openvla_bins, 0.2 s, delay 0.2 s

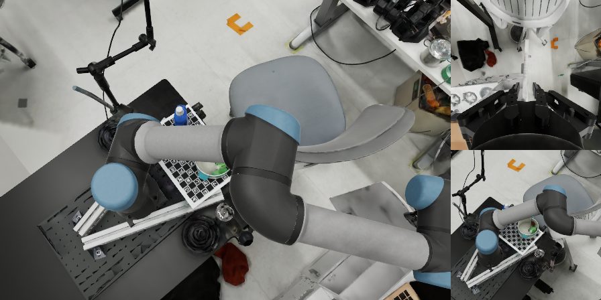R 553 183 884, -1 26 97, 86 -49 14, 32. Camera 1160, 0 -26 -97

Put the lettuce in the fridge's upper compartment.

100 117 111 123 125 116 152
